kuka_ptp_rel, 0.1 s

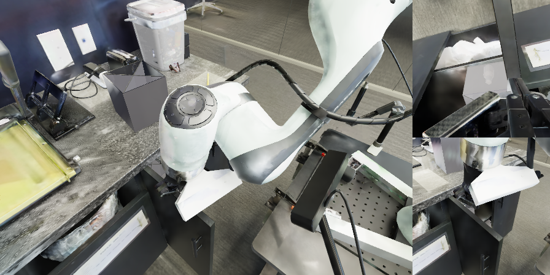R joints -1 36 41 -111 -56 137 87, 537 363 399, 25 -8 -96, 20 98 -2, 0. Camera 278 548 909, 46 -52 -72, -74 -67 0

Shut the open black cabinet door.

PTP_REL {A1 0.97, A2 1.68, A3 -0.62, A4 1.33, A5 -0.21, A6 -0.13, A7 0.57}
GRIP(0.0)
